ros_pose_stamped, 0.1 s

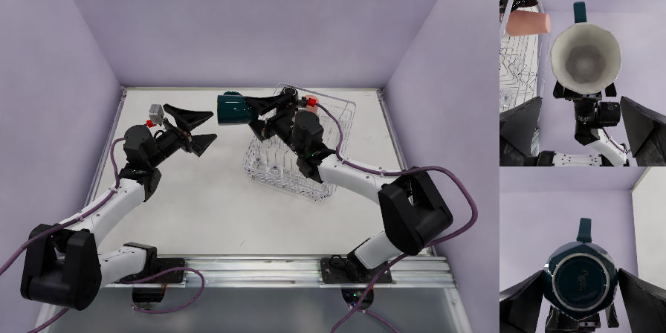R 390 8 286, 80 60 -2, -2 -1 -100, 78. L 337 122 282, 75 -67 -3, 3 0 100, 88. Camera -111 12 855, 49 0 -87, 0 -100 0
right_pose: {position: {x: 0.3904, y: 0.0077, z: 0.2857}, orientation: {x: -0.636, y: 0.322, z: -0.313, w: 0.627}}
right_gripper: {position: 0.0780}
left_pose: {position: {x: 0.3375, y: 0.1223, z: 0.2821}, orientation: {x: 0.651, y: 0.300, z: 0.279, w: 0.639}}
left_gripper: {position: 0.0884}

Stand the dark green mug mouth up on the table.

right_pose: {position: {x: 0.3915, y: 0.0077, z: 0.2834}, orientation: {x: -0.639, y: 0.322, z: -0.313, w: 0.625}}
right_gripper: {position: 0.0372}
